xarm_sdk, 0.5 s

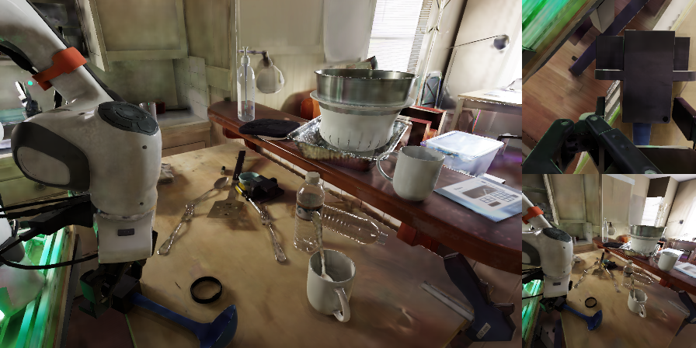R 234 -158 50, -21 19 -96, 74 68 -3, 63. Camera 303 -600 474, 39 80 -45, 90 -43 1
arm.set_servo_cartesian([233.6, -158.1, 49.7, -178.3, -16.3, 132.2])
arm.set_gripper_position(633)

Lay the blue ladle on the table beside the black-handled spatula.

arm.set_servo_cartesian([234.7, -148.4, 28.2, -180.1, -15.3, 132.1])
